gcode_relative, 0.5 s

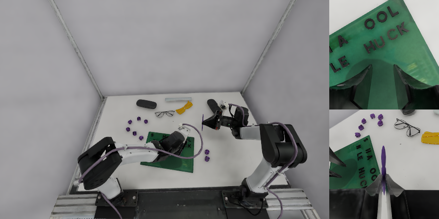R 369 -158 135, 37 92 -11, 87 -38 -32, 6. L 248 -1 64, 59 -43 -68, -60 -80 -3, 37. Camera -115 52 825, 64 3 -76, 1 -100 -3

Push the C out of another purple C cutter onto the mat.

T1 G91 G1 X0.0 Y0.0 Z0.0 A0.0 B0.0 C0.0 S0.0
T2 G91 G1 X16.2 Y56.0 Z-2.4 A0.3 B0.3 C-3.4 S38.5
